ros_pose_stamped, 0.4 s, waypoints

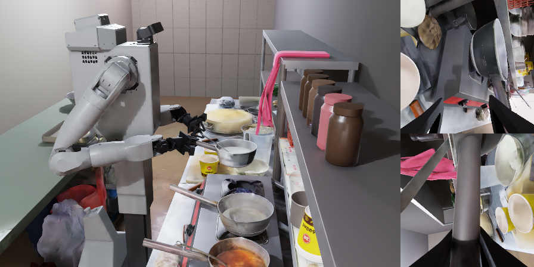R 341 -42 280, 75 64 -15, -19 -1 -98, 25. L 359 124 265, 72 -59 -36, 8 -45 89, 51. Camera 522 -1758 953, -9 94 -34, 100 9 0
right_pose: {position: {x: 0.3411, y: -0.0425, z: 0.2799}, orientation: {x: -0.670, y: 0.355, z: -0.238, w: 0.607}}
right_gripper: {position: 0.0253}
left_pose: {position: {x: 0.3586, y: 0.1237, z: 0.2648}, orientation: {x: 0.790, y: 0.237, z: 0.317, w: 0.469}}
left_gripper: {position: 0.0507}

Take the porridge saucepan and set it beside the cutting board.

right_pose: {position: {x: 0.3001, y: -0.0076, z: 0.2877}, orientation: {x: -0.697, y: 0.285, z: -0.164, w: 0.637}}
right_gripper: {position: 0.0000}
left_pose: {position: {x: 0.3235, y: 0.0746, z: 0.2868}, orientation: {x: 0.706, y: 0.307, z: 0.188, w: 0.610}}
left_gripper: {position: 0.0518}
